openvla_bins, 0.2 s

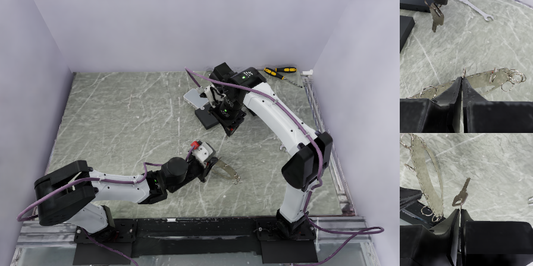R 95 -5 874, -18 40 90, 70 -59 40, 3. L 50 90 885, 77 -43 47, 63 64 -44, 2. Camera 957, 2 -52 -86

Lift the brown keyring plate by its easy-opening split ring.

119 131 127 126 128 127 0 127 128 128 129 128 126 0
